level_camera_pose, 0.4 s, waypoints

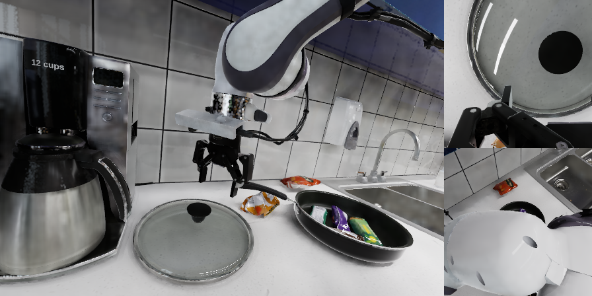R 13 183 397, -2 100 2, -84 -2 55, 87. Camera 297, 3 20 98, 99 -14 0
R503546349498600502416498555087

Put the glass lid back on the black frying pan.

R496550347500600500417500556087
